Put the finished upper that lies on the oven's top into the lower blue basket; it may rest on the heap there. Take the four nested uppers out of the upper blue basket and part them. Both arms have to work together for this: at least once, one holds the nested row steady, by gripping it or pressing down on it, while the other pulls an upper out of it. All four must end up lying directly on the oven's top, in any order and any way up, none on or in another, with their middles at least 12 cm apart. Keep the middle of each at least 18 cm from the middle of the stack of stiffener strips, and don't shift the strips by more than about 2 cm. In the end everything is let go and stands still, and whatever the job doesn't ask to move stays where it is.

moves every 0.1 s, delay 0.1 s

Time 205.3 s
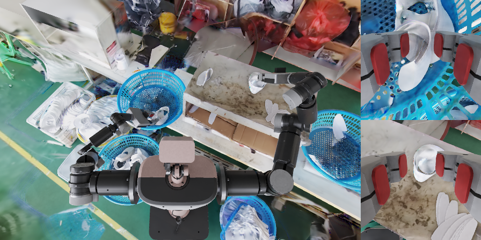C562 R614705428500574567600500500052e630685348 L452835437544579543556513418047e375756342

hold
hold
hold
hold
R500500500500500500505
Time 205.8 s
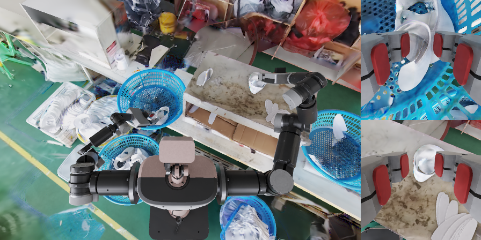C562 R614705428500574567600500500049e630685348 L452835437544579543556513418045e375756342

hold
hold
hold
hold
hold
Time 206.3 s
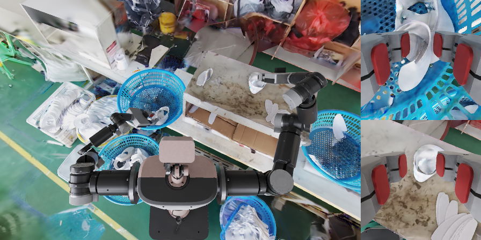C562 R614705428500574567600500500054e630685348 L452835437544579543556513418044e375756342

hold
R500500500499500500505
hold
hold
hold
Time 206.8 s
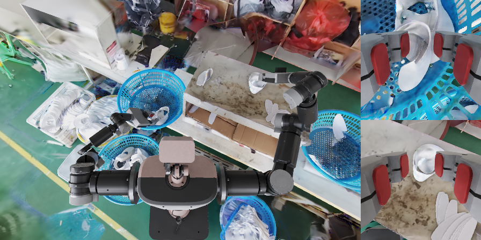C562 R615705428500574567600500499049e630685347 L452835437544579543556513418046e375756342

hold
hold
hold
R500500500500500500505
hold
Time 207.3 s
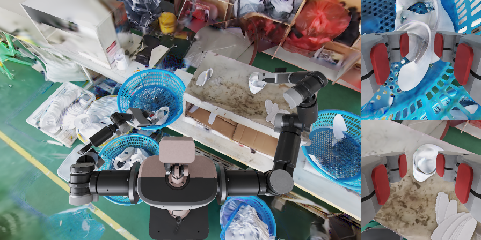C562 R615705428500574567600500499054e630685347 L452835437544579543556513418047e375756342

hold
hold
hold
hold
hold
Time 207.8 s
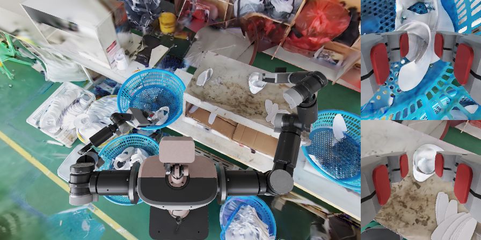C562 R615705428500574567600500499051e630685347 L452835437544579543556513418048e375756342

hold
hold
hold
hold
hold
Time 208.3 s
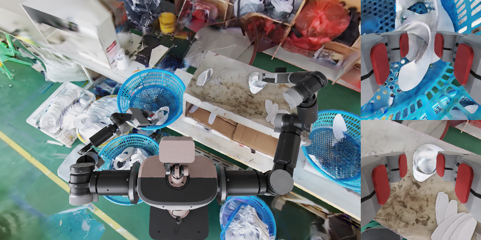C562 R615705428500574567600500499054e630685347 L452835437544579543556513418048e375756342

hold
hold
hold
hold
hold
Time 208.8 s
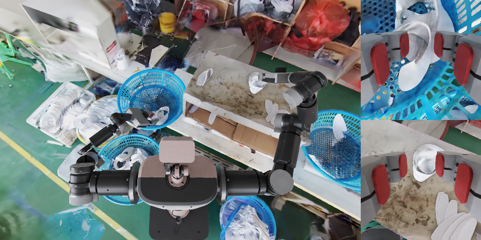C562 R615705428500574567600500499051e630685347 L452835437544579543556513418048e375756342

R500500500500500500505
hold
hold
hold
hold
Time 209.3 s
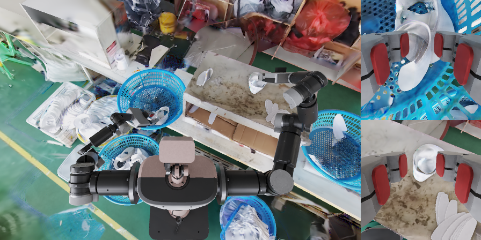C562 R615705428500574567600500499054e630685347 L452835437544579543556513418048e375756342

hold
hold
hold
hold
hold
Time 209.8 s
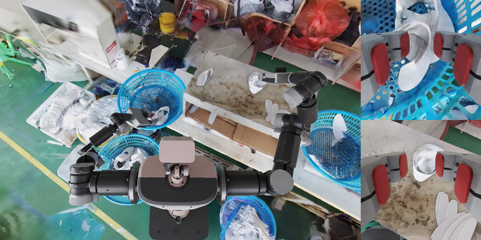C562 R615705428500574567600500499052e630685347 L452835437544579543556513418046e375756342

R500500500500500500505
hold
hold
hold
hold
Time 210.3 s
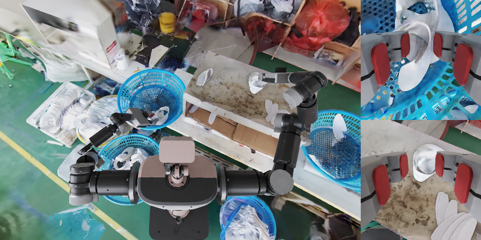C562 R615705428500574567600500499053e630685347 L452835437544579543556513418045e375756342

hold
hold
hold
hold
hold
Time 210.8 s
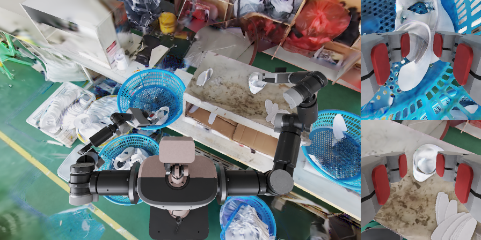C562 R615705428500574567600500499052e630685348 L452835437544579543556513418045e375756342

hold
R494502502500499499505e497502502
R475508509500497498500e489504508
R450516518499494497500e478507515
R425525522499490496500e466510520
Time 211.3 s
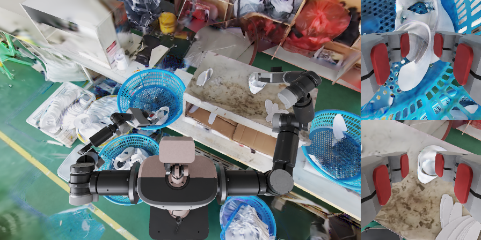C562 R607707431500574567600498503051e626686350 L452835437544579543556513418045e375756342

R402533519499486495500e456515523
R384540510499483496500e448517521
R366544498500481497500e442520518
R358544481500479499500e438521512
R356542462500477501500e437522505
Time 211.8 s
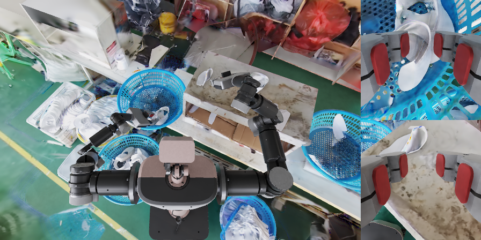C562 R555723438488575565596492527053e604692360 L452835437544579543556513418046e375756342

R357538444500477503500e439522498
R367529431500477504500e443518492
R386520425500479505505e451515488
R410512428500483505500e460512487
R436506442499487505500e472508489
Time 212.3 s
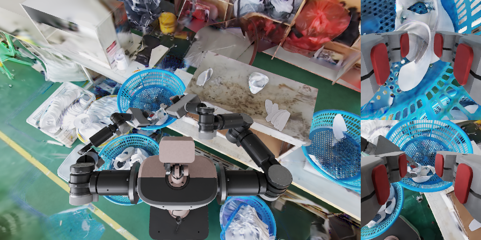C562 R478741405456572554576498566051e572703358 L452835437544579543556513418045e375756342

R464502465499492503500e485505493
R488501487500497501500e494502497
R497501497
hold
hold
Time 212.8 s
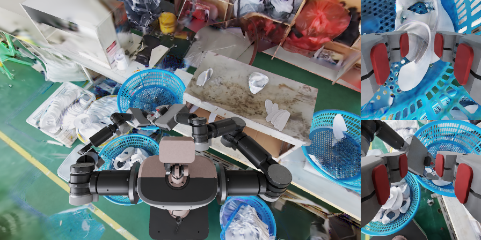C562 R464742392447570548568501573053e565705355 L452835437544579543556513418046e375756342

hold
L500500500500500500505
R500500500500500500505
hold
hold
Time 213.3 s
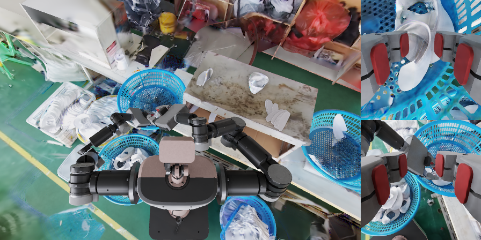C562 R464742392447570548568501573051e565705355 L452835437544579543556513418046e375756342

hold
hold
hold
hold
R498501505500501501500e501503501
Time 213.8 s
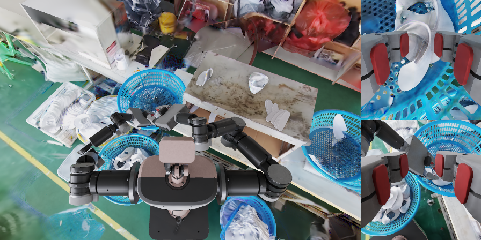C562 R464742392447570548568501573053e565706355 L452835437544579543556513418046e375756342

R494506520499502504500e503512502
R491515539498504507500e506524504
R493528557498507508506e509534504
R499541568500508507500e510541502
R509555573502508505500e512547499
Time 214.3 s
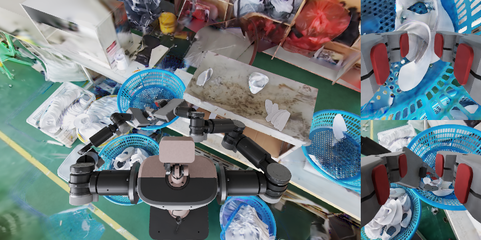C562 R460749411443564552573509568051e568717356 L452835437544579543556513418047e375756342

R519572569503507501500e513551494
R525583557505504497500e513551490
R527590540505501494500e514549486
R526590523505498493500e513543484
R523581508504496492500e512536483
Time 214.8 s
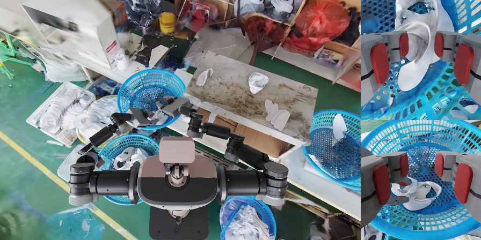C562 R470789442449560561577502563052e574742352 L452835437544579543556513418048e375756342

R518565498502496493500e508526486
R511539496501498496500e505515491
R505516498e502505497
R501503499500500500505
hold
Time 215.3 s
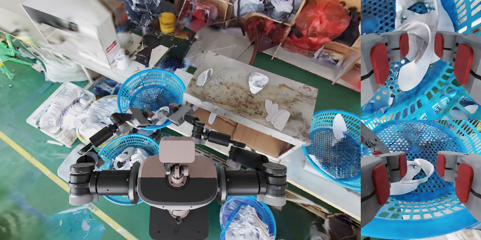C562 R477812443451562562575493566054e578753347 L452835437544579543556513418048e375756342

hold
hold
hold
hold
hold
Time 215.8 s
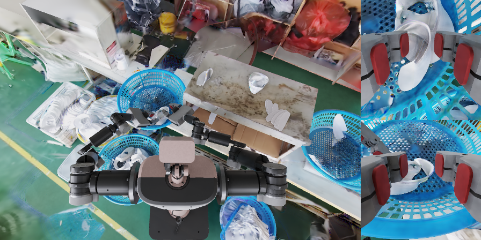C562 R477812443451562562575493566050e578753347 L452835437544579543556513418048e375756342

R500500500500500500506
hold
hold
hold
hold
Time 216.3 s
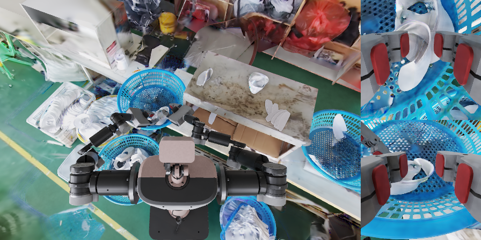C562 R477812443451562562575493566053e578753347 L452835437544579543556513418047e375756342

hold
hold
R500500500500500500506
hold
hold
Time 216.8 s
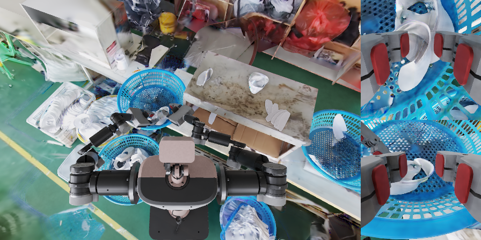C562 R477812443451562562575493566051e578753347 L452835437544579543556513418047e375756342

hold
hold
hold
hold
R500500500500500500506
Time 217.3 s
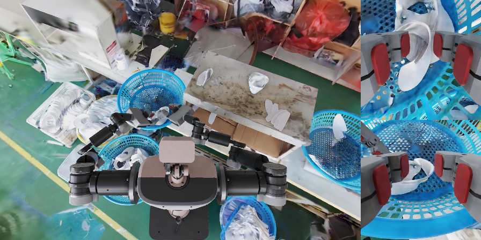C562 R477812443451562562575493566052e578753347 L452835437544579543556513418046e375756342

hold
hold
hold
hold
hold
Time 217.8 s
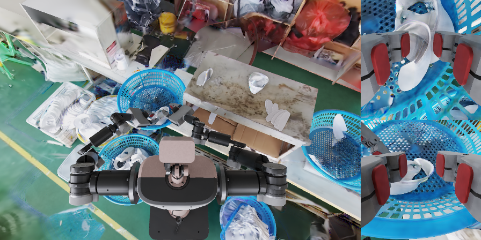C562 R477812443451562562575493566054e578753347 L452835437544579543556513418044e375756342

hold
R500500500500500500506
hold
hold
hold
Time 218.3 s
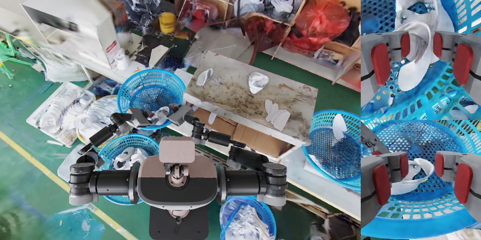C562 R477812443451562562575493566051e578753347 L452835437544579543556513418045e375756342

hold
hold
hold
R500500500500500500505
hold
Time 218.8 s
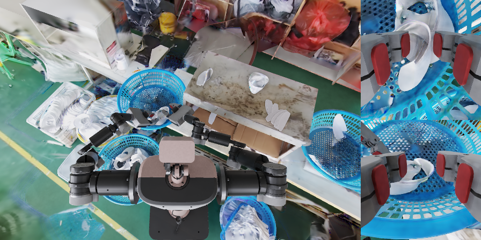C562 R477812443451562561575493566055e578753347 L452835437544579543556513418044e375756342

hold
hold
hold
hold
hold
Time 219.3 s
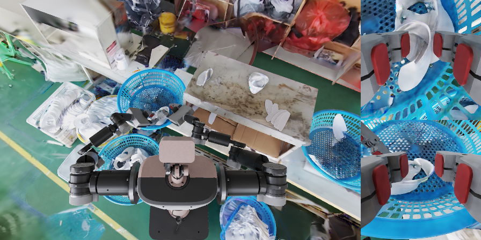C562 R477812443451562561575493566051e578753347 L452835437544579543556513418044e375756342

hold
hold
hold
R500500500500500500505
hold
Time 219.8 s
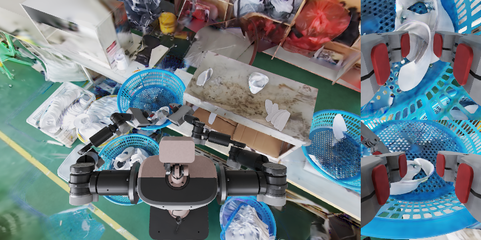C562 R477812443451562561575493566054e578753347 L452835437544579543556513418044e375756342

hold
hold
hold
hold
hold
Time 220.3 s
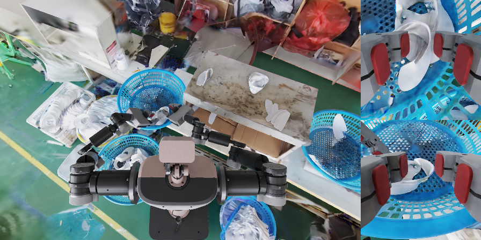C562 R477812443451562561575493566050e578753347 L452835437544579543556513418045e375756342

R500500500500500500505
hold
hold
hold
hold
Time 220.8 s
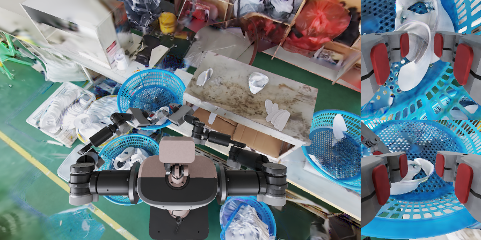C562 R477812443451562561575493566054e578753347 L452835437544579543556513418045e375756342

hold
hold
hold
hold
hold
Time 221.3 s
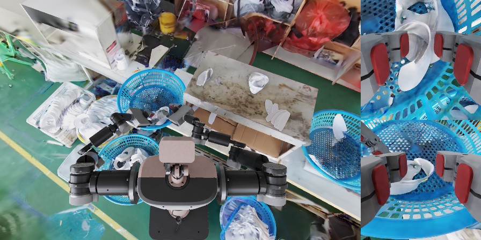C562 R477812443451562561575493566051e578753347 L452835437544579543556513418046e375756342

hold
hold
hold
hold
hold
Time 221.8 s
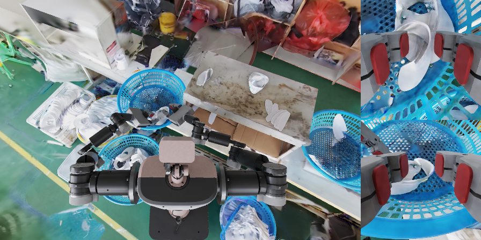C562 R477812443451562561575493566053e578753347 L452835437544579543556513418046e375756342

hold
hold
R499500500500500500506
hold
hold
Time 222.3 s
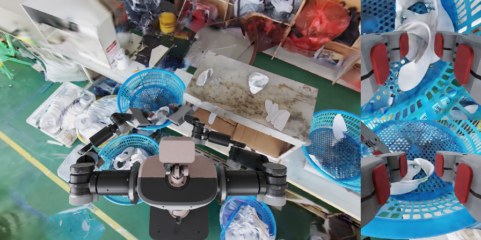C562 R477812443451562562575493566050e578753347 L452835437544579543556513418047e375756342

R500500500500500500505
hold
hold
hold
hold
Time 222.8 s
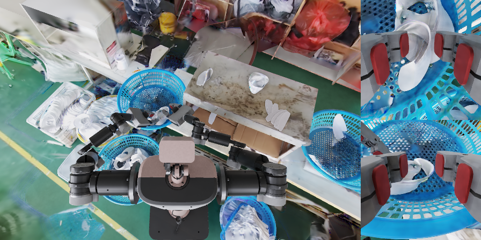C562 R477812443451562562575493566053e578753347 L452835437544579543556513418047e375756342

hold
hold
R500500500500500500507
hold
R497505502500499500505
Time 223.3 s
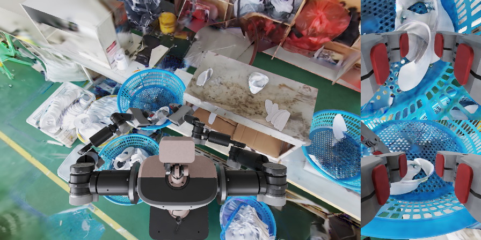C562 R477812443451562562575493566051e578753347 L452835437544579543556513418048e375756342

R495510504500499501508
R494511504
R494511504500500501500e486507488
R496508502500500501505e487510486
R496508500499500502505
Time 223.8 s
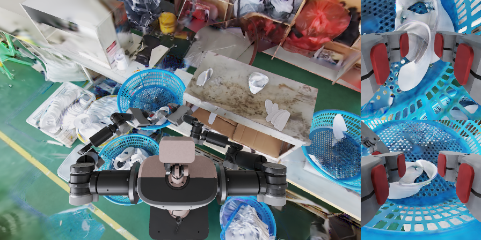C562 R474816445449561561574494567058e574753345 L452835437544579543556513418048e375756342

R495508502500500502505
R497509502
R497509501
R497507502
R497506502500500501500
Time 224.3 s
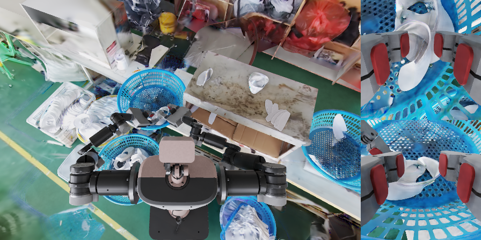C562 R472821446448560561574495567063e571754343 L452835437544579543556513418046e375756342

R498505502
R499504502
R499504501500499500505
R499504501
R499503502
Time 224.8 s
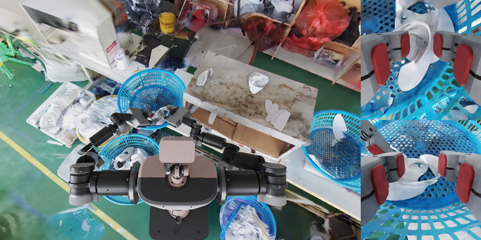C562 R471824446447560560573496568061e569753343 L452835437544579543556513418046e375756342

R500504502
R500503501
R499502501
R499502501
R500502501
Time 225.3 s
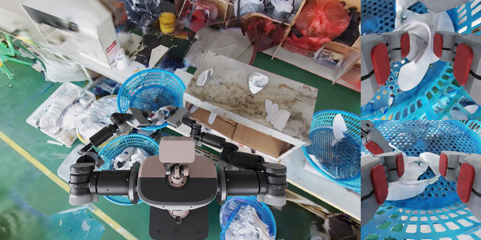C562 R471826447447560560573496568064e567751343 L452835437544579543556513418045e375756342

R500502501
hold
R500501501
R500501501
R500502501
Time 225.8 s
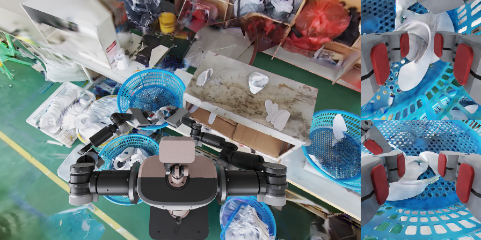C562 R471827447447560560573496568061e566750343 L452835437544579543556513418045e375756342

R499502501
R500502501
R500501501
R500501501
Re500494505 Le500500500
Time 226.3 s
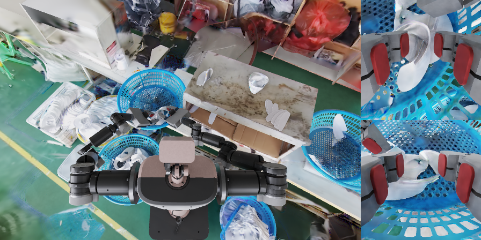C562 R470828447447560561573496568063e565748343 L452835437544579543556513418047e375756342

R500501501
R501501502
hold
hold
hold
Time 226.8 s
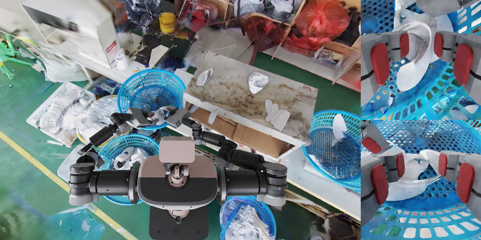C562 R470829448447560561573496568063e564746345 L452835437544579543556513418047e375756342

hold
hold
hold
hold
hold
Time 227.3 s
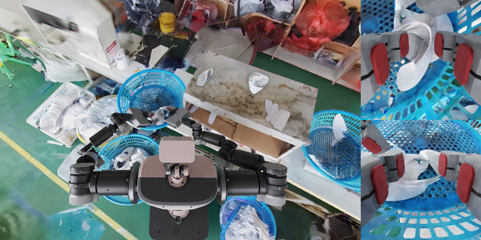C562 R470829448447560561573496568063e564746345 L452835437544579543556513418048e375756342

hold
hold
hold
hold
hold
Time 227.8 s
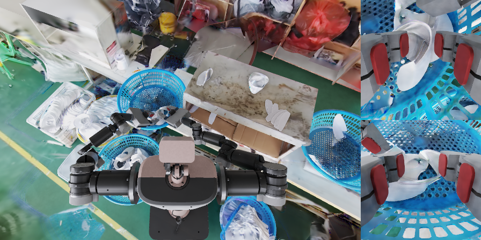C562 R470829448447560561573496568063e564746345 L452835437544579543556513418048e375756342

hold
hold
hold
hold
hold
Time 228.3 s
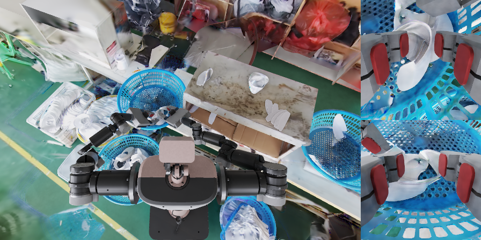C562 R470829448447560561573496568063e564746345 L452835437544579543556513418048e375756342

hold
hold
hold
hold
hold
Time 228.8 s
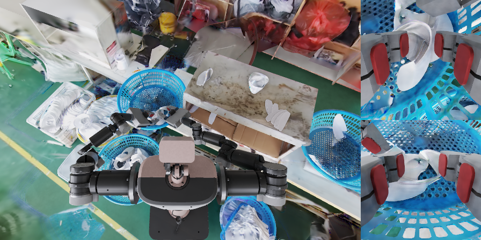C562 R470829448447560561573496568063e564746345 L452835437544579543556513418048e375756342

hold
hold
hold
hold
hold
